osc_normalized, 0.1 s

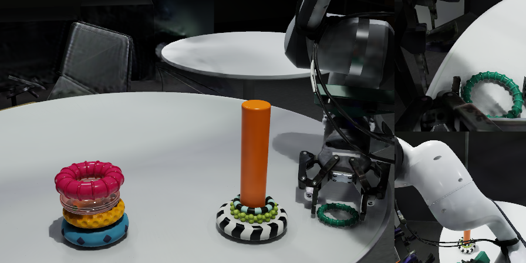R 339 -295 15, 0 87 -50, 100 1 1, 65. Camera 323 539 456, 26 -90 -36, -96 -27 0

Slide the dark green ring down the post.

[0.008, 0.003, 0.110, 0.000, 0.000, 0.000, 0.43]
